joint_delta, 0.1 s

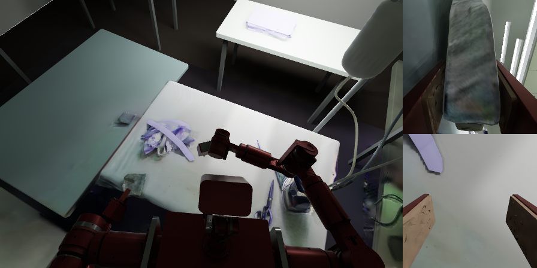R joints 4 107 15 -64 -118 -91 -124, 458 20 151, 17 12 -98, 34 -94 -6, 53. L joints 97 94 -117 -91 -113 55 27, 262 417 18, 93 -38 -1, 1 -1 100, 28. Camera -9 51 1142, 50 2 -87, 7 -100 2

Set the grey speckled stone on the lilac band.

R500500500500500500500501 L525492519436511468457472
